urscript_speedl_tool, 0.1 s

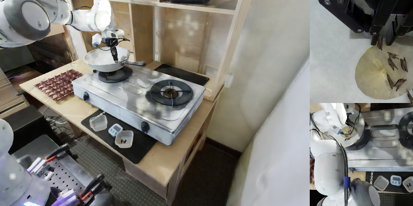R -250 462 938, 6 100 1, 27 -1 -96, 20. Camera 624, 0 65 76, 100 1 0

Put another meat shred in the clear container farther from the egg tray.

speedl(in_tool([0.000, 0.000, 0.000, 0.00, 0.00, 0.00]), a=5)
rq_move(217)
